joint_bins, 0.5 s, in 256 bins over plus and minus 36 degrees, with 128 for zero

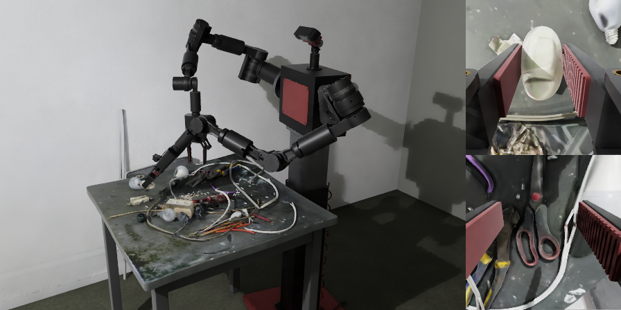R joints 18 62 -20 -78 115 66 16, 421 -156 105, 0 1 -100, 80 -61 0, 64. L joints 25 108 -81 -55 -7 69 -13, 672 -24 89, 50 -42 -76, -61 -80 3, 34. Camera 939 1739 850, -32 -88 -34, -94 34 0

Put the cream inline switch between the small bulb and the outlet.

128 128 128 128 128 128 128 197 102 142 121 182 132 94 138 83
